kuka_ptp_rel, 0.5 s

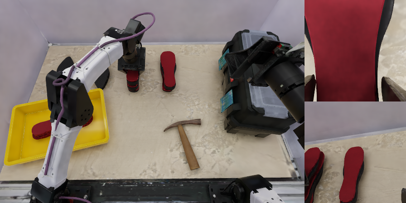R joints 9 47 60 -19 -1 17, 301 -243 376, 98 17 -12, 12 -95 -29, 90. L joints -27 141 135 -60 -12 -23, 498 75 88, 44 0 -90, -3 -100 -1, 59. Camera 0 -7 694, 49 -1 -87, -1 -100 0

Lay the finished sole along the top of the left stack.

L: PTP_REL {A1 0.14, A2 -0.02, A3 -0.22, A4 0.23, A5 0.39, A6 0.43}
L: GRIP(18.6)
